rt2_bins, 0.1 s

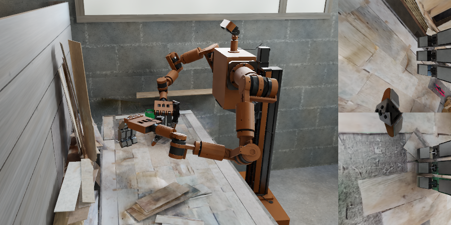R 355 -99 30, -12 -26 -96, -82 -52 24, 64, tips -132 -47 136, -166 -119 127, -144 -149 125, -119 -174 114. L 523 289 119, -14 3 -99, 99 -3 -14, 78, tips -133 51 135, -170 140 127, -146 168 126, -118 191 115. Camera 564 1836 851, -10 -93 -34, -99 11 0

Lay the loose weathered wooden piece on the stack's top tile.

0 129 127 128 128 128 128 113 128 128 128 128 128 128 128 128 128 128 128 128 128 128 128 128 128 128 94 128 128 128 128 128 128 128 128 128 128 128 128
